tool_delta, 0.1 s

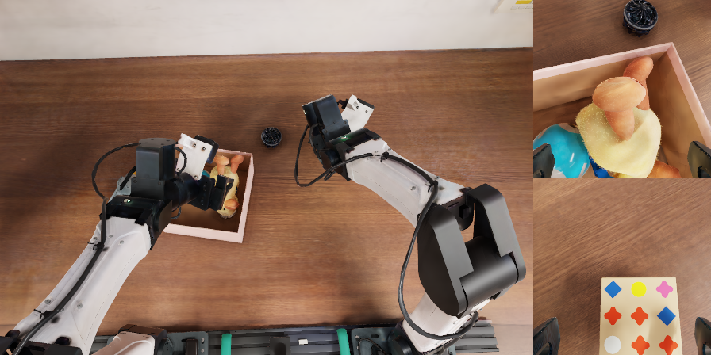R 176 705 377, 30 76 58, 88 2 -48, 79. L -113 671 266, 41 74 54, 88 -18 -43, 81. Camera 788, 0 93 37, 100 0 0

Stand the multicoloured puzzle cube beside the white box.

R475508544497497497501 L550508458501506501501
